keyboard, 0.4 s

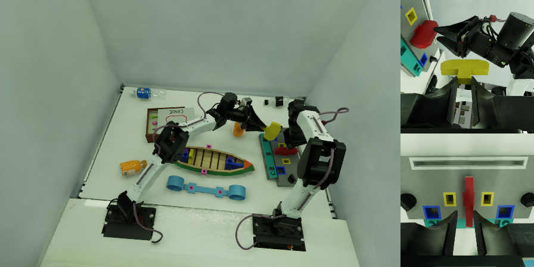R 438 837 512, 41 91 1, 1 0 -100, 27. L 291 747 550, 98 14 -15, 15 -98 11, 22. Camera 944, 2 83 56, 100 -2 0

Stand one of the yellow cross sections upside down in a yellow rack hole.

R> a20 r21 s6 i6 e9 j26 z6 L> d1 x22
